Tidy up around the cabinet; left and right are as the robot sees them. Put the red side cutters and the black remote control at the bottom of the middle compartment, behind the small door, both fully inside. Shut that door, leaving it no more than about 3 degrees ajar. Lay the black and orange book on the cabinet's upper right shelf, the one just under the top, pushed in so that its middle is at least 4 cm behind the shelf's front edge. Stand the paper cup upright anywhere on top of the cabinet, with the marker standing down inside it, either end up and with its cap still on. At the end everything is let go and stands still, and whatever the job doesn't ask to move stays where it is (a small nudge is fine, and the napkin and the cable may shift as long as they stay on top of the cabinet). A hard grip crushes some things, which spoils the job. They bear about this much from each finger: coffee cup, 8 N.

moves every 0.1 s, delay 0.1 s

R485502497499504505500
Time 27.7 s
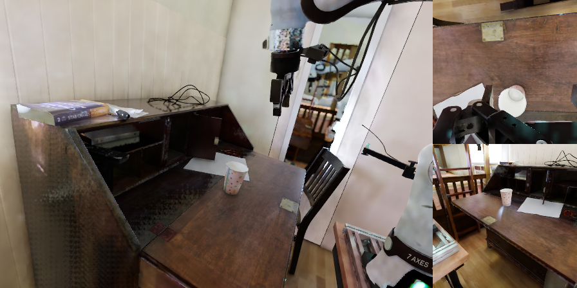C519 R554524408524596512451522416088e645448346

R470504493497508510500
R463505491496510512500
R456506490495512514500
R452506490495513515500
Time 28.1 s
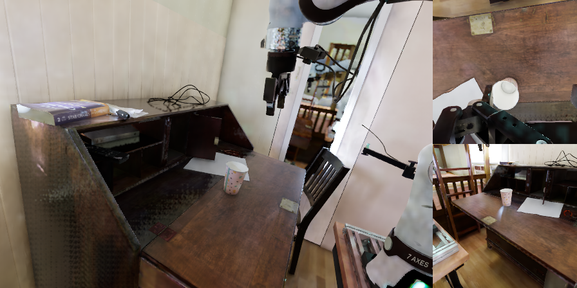C519 R548525406516598509446516418088e644448346

R453504491495513514500
R452504491495514515500
R449503490495514515500
R453502491495513514500
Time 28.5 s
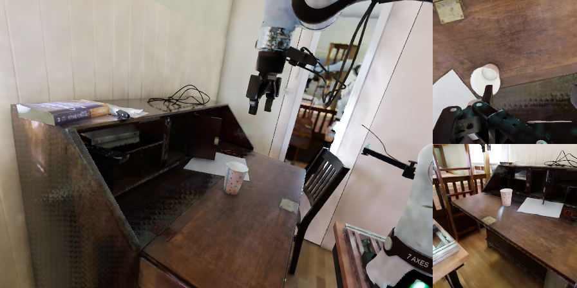C519 R536527403502600503435504424088e642448348

R452503490495514514500
R450504489495514515500
R453504490495513514500
R453505489495514515500
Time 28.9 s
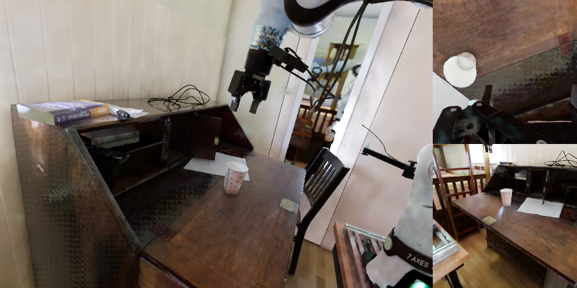C519 R522529401488599499427490432088e639448349

R452506489495514515500
R457506489495513514500
R456506488495514514500
R454506488494515515500
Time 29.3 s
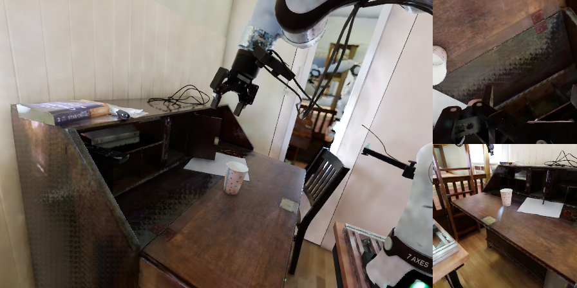C519 R509530398473596498422477442088e635448351

R459506490495514514500
R457506489495514514500
R455507490494515515500
R459505490495513514500
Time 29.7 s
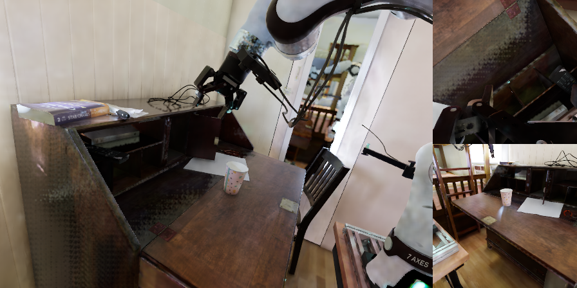C519 R497532395459591498420463453088e631448352

R458506490494514514500
R455506490494515515500
R460505491494513513500
R458506490494514514500
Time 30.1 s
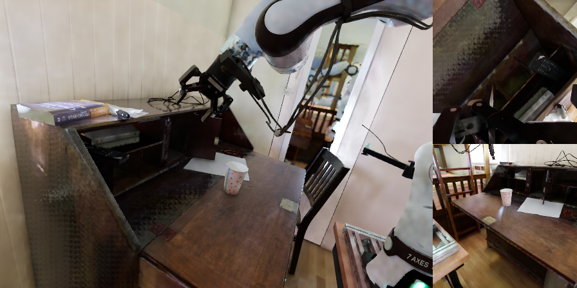C519 R484533393446584500421450465088e626449354

R455506491494515515500
R459505492495514513500
R456506491494514514500
R453505492494515515500
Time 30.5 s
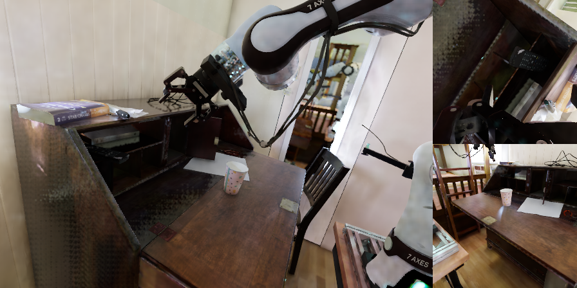C519 R473535390436576505425438477088e618451356

R456502494494513514500
R452503493494514514500
R448503493494514515500
R453502495495513514500
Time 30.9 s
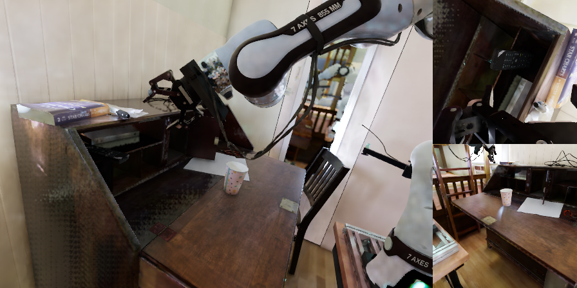C519 R462537387427567510432428490088e609454357

R451503495495513514500
R452502496495513514500
R453500497496513514500
R463499499497510511500
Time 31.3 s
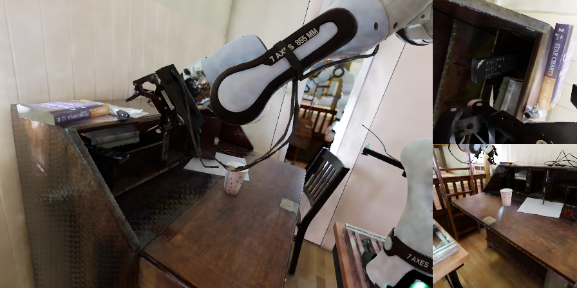C519 R451539384421558517441419501088e599459354

R466499500498509510500
R470497502498508509500
R473496503498508508500
R475496502498507508500
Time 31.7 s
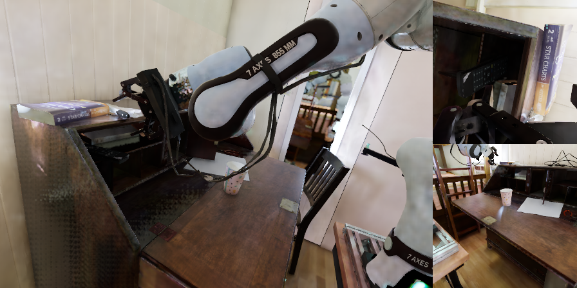C519 R443540383417552522448415507088e590464349

R477496501498506507500
R479496502498506507500
R481497503498506506500
R482496502498506506500
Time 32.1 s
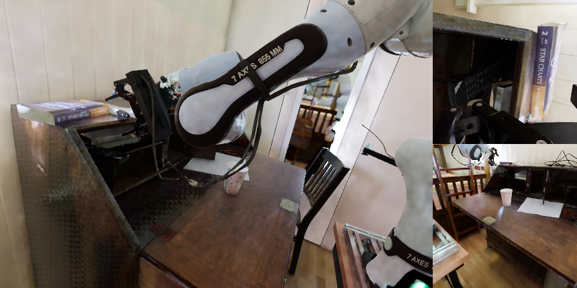C519 R439540382416549524452413510088e586467347

R482496501499505506500
R485496501499504505500
R488496503499503504500
R491495504499503503500
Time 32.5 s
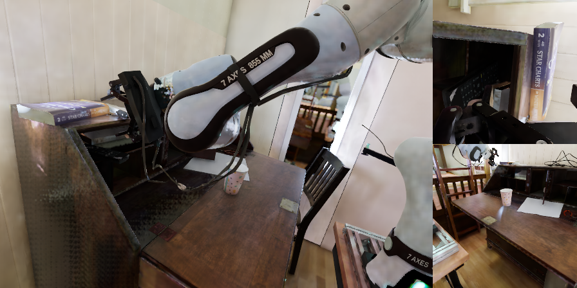C519 R437541381416547526455412512088e584470344

R493494505499503503500
R494494504499502503500
R494495503499502503500
R495497502
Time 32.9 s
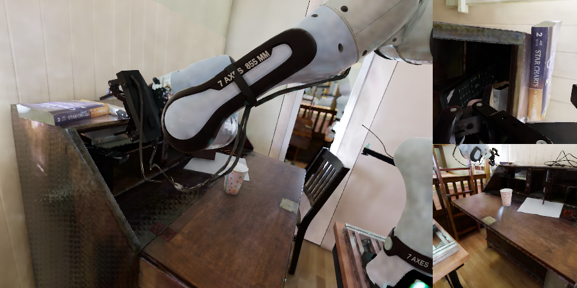C519 R436540382415546527456411513088e583471344

R496498502
R498500502
hold
hold
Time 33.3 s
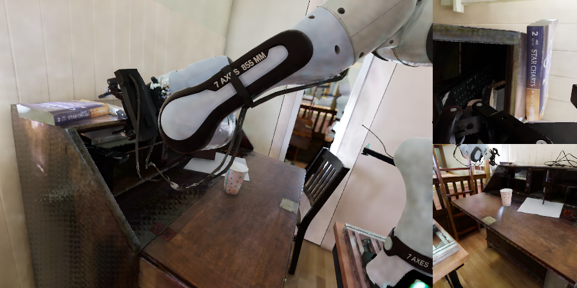C519 R434540383415544528458410514088e582472344

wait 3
R489507505
R478514510
R471519514
R462523519
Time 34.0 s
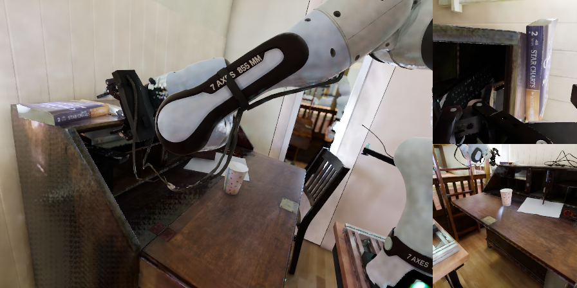C519 R432541384415544529459410514088e580474344

R455524520
R463518515
R462512514
R462508513
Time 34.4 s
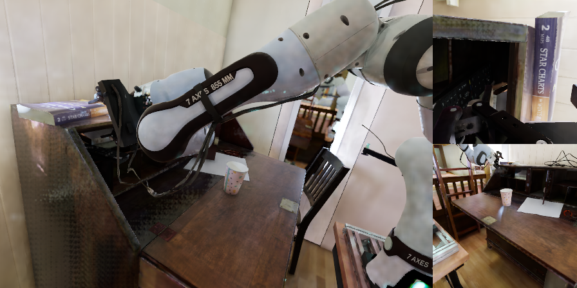C519 R424546389415543530459410514088e573483345

R460506514
R459505517
R469509515
R478512511
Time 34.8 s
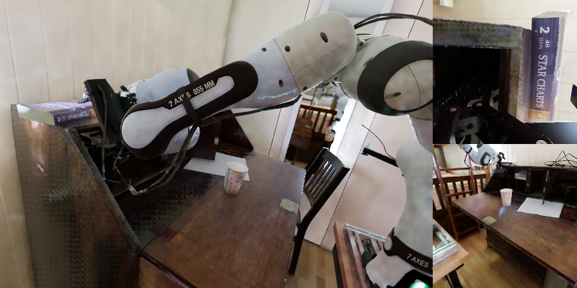C519 R415547392415544529459410514088e568490347

R487516507
R493517504
R497520503
R499521502
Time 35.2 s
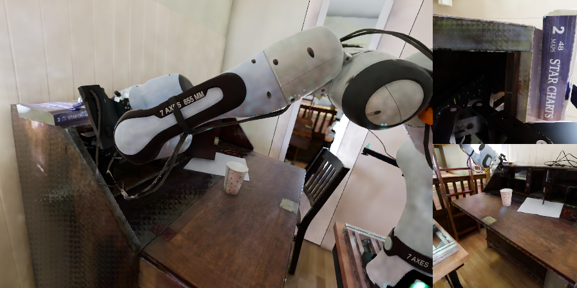C519 R411551393415543529459410514088e565496348

R502528501
R504536500
R508536497499499497500
R511536495499498495500
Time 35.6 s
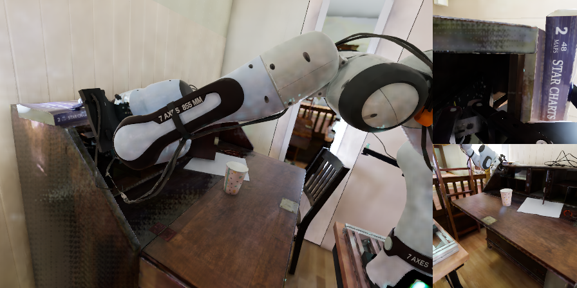C519 R411551393413540530462408513088e564497349

R515536492498498494500
R518536489498498493500
R522536486498498492500
R525536484498498492500
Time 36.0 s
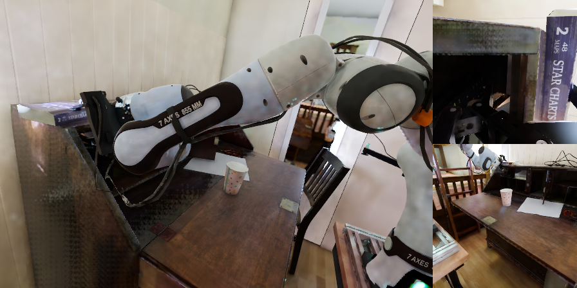C519 R411552393412537530465407513088e564497349

R527536482498498491500
R529536480498498490500
R530536479498498490500
R531536478497498490500
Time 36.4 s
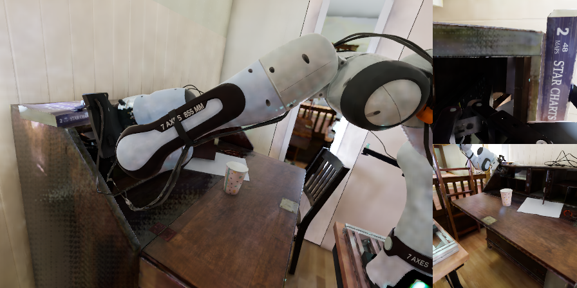C519 R413552391412536531466407512088e565496348

R532536477497498490500
R532535477497498489500
R532535477497498489500
R532535477497498489500
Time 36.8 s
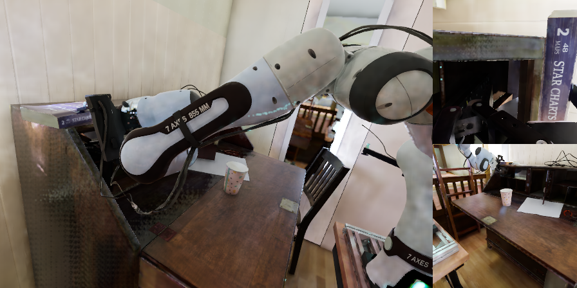C519 R416552389412536531466407512088e566493347

R533535477497498490500
R533535477498498490500
R530535480498498490500
R526535482497498489500
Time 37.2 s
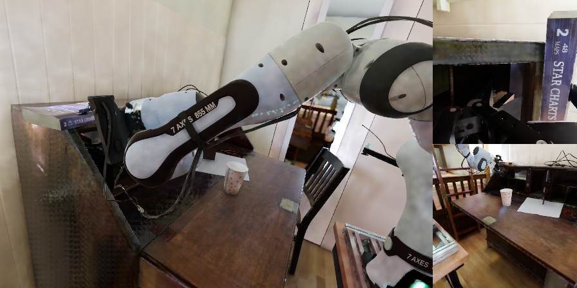C519 R420552386412536531466407513088e567491346

R519515487497497489500
R513495491498497489500
R509489493498497490500
R506484495499497491500
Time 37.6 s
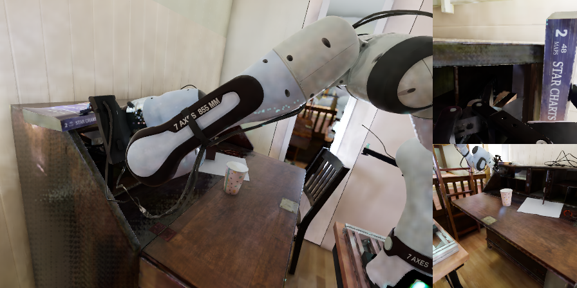C519 R421551385413538530464408514088e569488345

R502488500499498493500
R498495506500498494500
R492502512500498495500
R487505514501498496500
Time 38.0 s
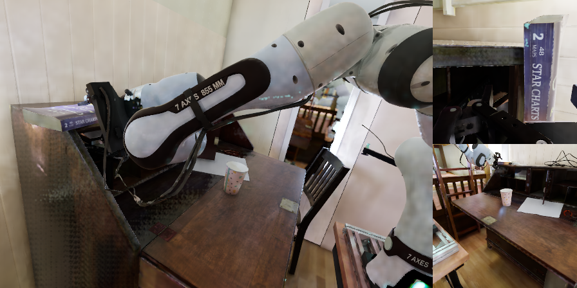C519 R420547384414542529461409515088e570486343

R484507516501498496500
R486507513502498497500
R487507512502498497500
R488506510502498497500
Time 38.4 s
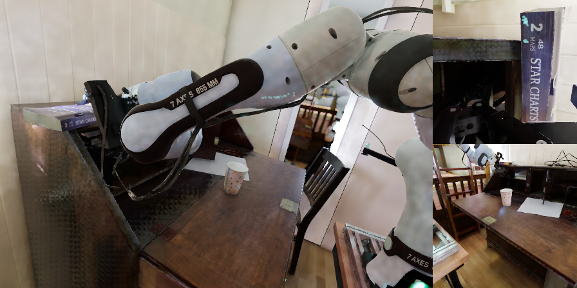C519 R418548387414543529460410516088e569488345

R488505510501498497500
R488504510501498497500
R488504511501498497500
R488505511501498497500
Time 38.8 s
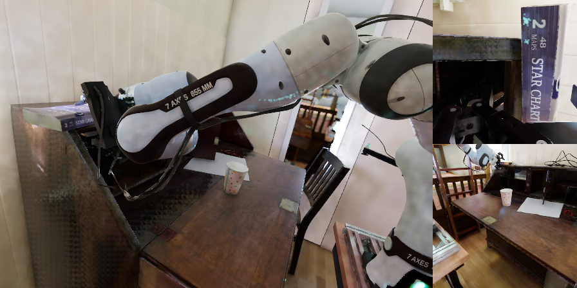C519 R415548389414543529460410515088e568491345

R490505510501498497500
R492504508501498497500
R494504507501498497500
R496503505501498497500
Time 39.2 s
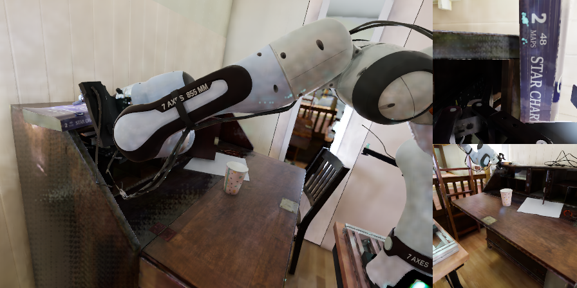C519 R413549390414543529460410515088e566493346

R497503505501498497500
R497503505501498497500
R498502505
R498502503
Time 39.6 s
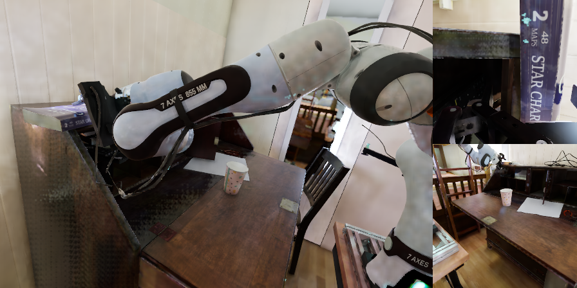C519 R413549391415544528459410515088e566493346

hold
R499501498
R500501497
R500500497
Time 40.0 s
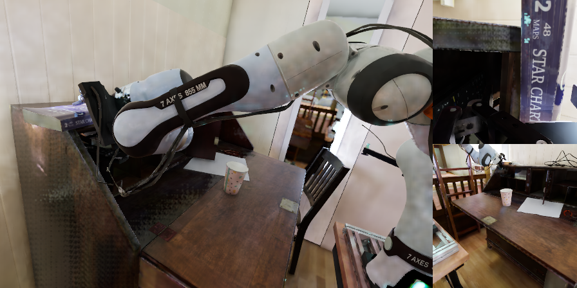C519 R412549392415545528457411513088e566493347

hold
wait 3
R502506500
R503513500
R504520499
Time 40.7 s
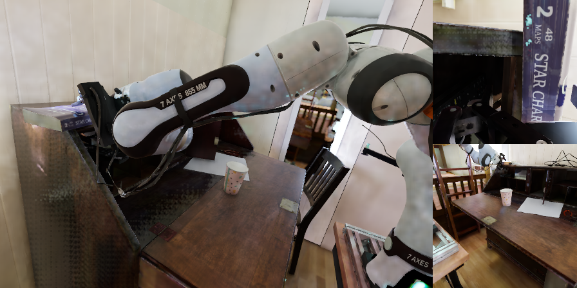C519 R412550391415545527457411514088e566494348

R506525500
R508529499
R510536497
R514536494
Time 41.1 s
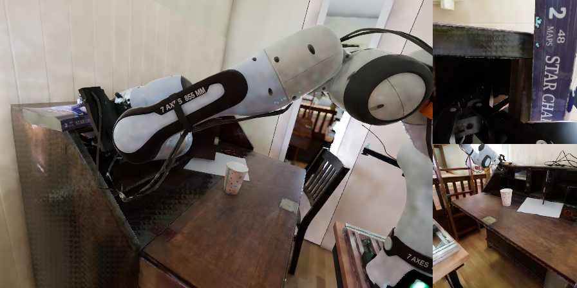C519 R412551391414543527459410513088e565495349

R517535491499501497500
R520535488499501496500
R523535485499501495500
R526535483499500494500
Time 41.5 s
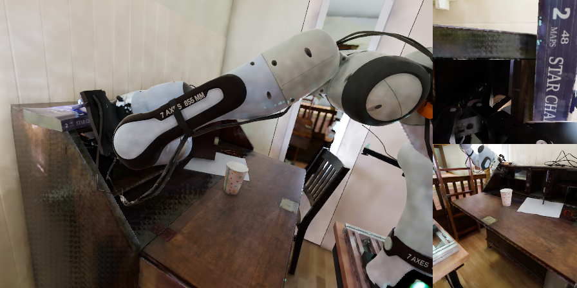C519 R412552391413539528463408513088e565495350

R528535481498500493500
R530535479498500493500
R532535477498500492500
R533535476498500492500
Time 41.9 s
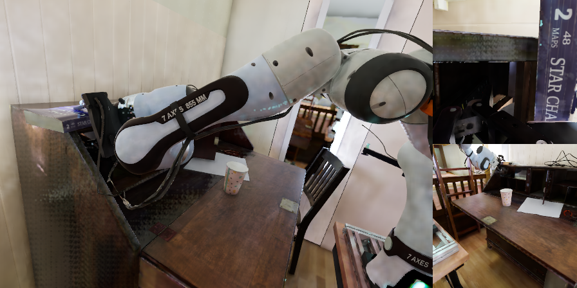C519 R414552390412538529464407512088e565494349

R534535475498500492500
R531535478498500492500
R528535481498500492500
R521513486498500492500
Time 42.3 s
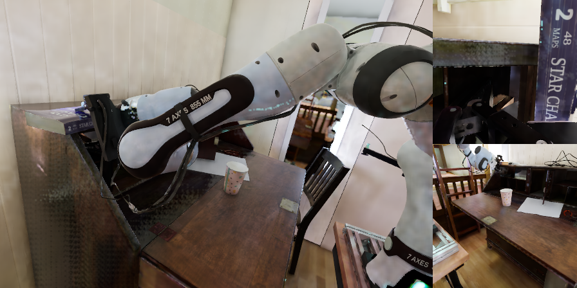C519 R417552387412538529464407512088e567492348

R514490490498500492500
R511482491498500492500
R507475491498500494500
R505474495498501496500
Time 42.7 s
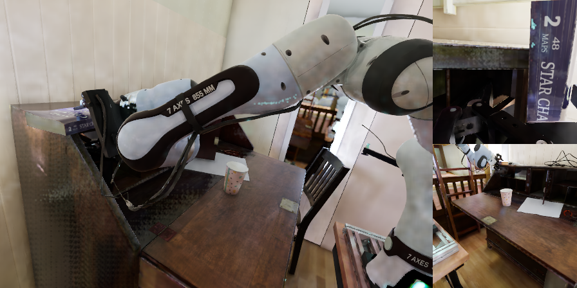C519 R417548384413542527460409512088e568489345

R503479498499501497500
R501488502
R498494503
R497498505
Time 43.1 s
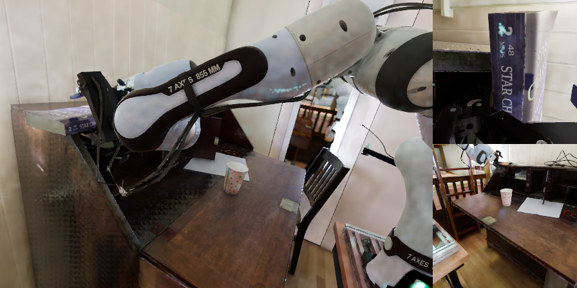C519 R416543384414544527458410512088e570487343

R497500504
R498501503
R499501502
hold
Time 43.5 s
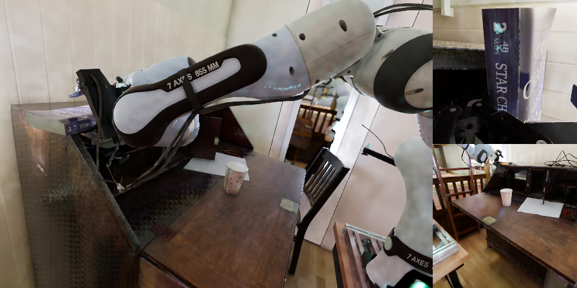C519 R416543385414544527457410512088e570487343

hold
hold
hold
hold
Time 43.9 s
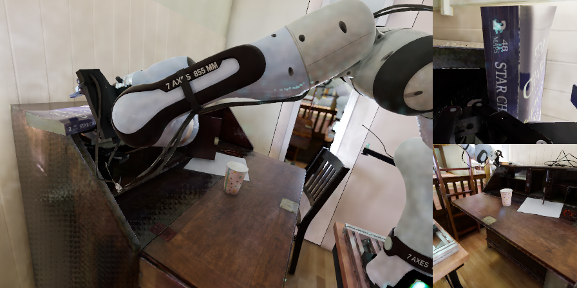C519 R416543385415544527458410513088e570487342

hold
hold
hold
hold
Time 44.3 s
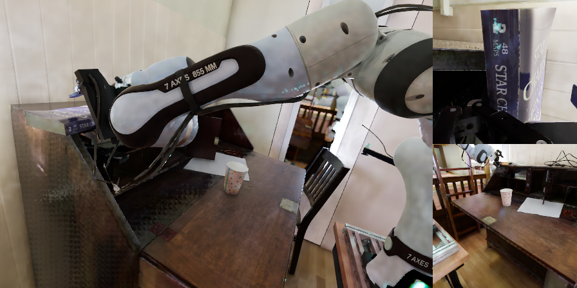C519 R415543385415544528458410513088e570488341

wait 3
R500496500
R500493500
R500489500
R500485499
R501482499499500501460
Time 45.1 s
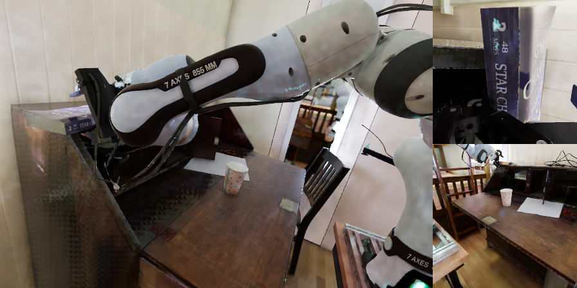C519 R415542385415545528457411513088e570488341

R502480498499500501460
R503479498499500500460
R500473499500500502460
R497465499501500504460
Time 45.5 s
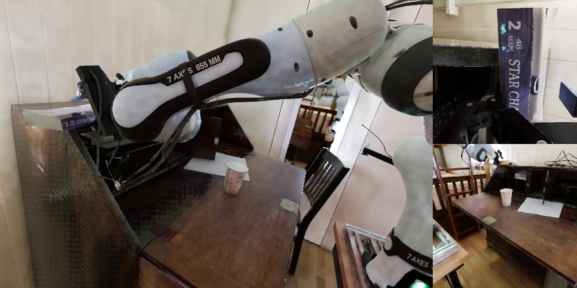C519 R417543385417548527454412514063e571486339

R495457500501500506460
R496442499501500507460
R499431498501500507460
R508424502501500506460
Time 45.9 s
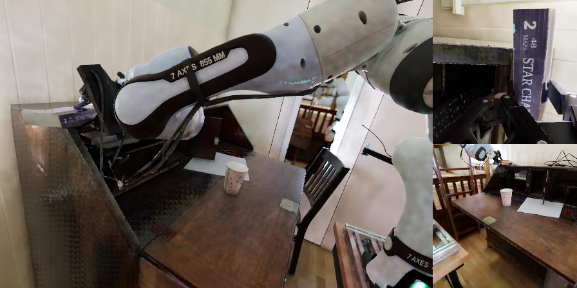C519 R418536384416547528455412513038e573483337

R522438505498500502463
R533463517497499498468
R542480527497498496468
R547492535497497494468
